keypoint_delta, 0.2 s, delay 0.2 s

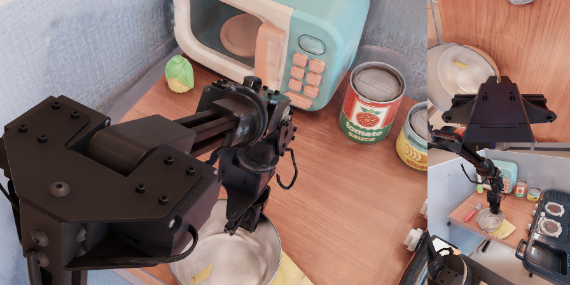R 37 572 317, -7 99 -13, 50 15 86, 7. Camera 613, 0 81 59, 100 0 0

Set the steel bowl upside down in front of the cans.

R491452474550505583543488570
